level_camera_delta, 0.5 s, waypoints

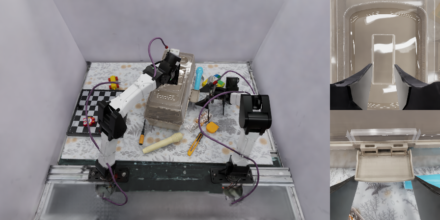R 171 861 604, -95 20 25, 26 1 97, 89. L 13 727 627, 18 66 73, 97 -1 -23, 37. Camera 947, -2 86 52, 100 2 0

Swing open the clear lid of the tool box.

R500503500502500499489 L473457514502499472463
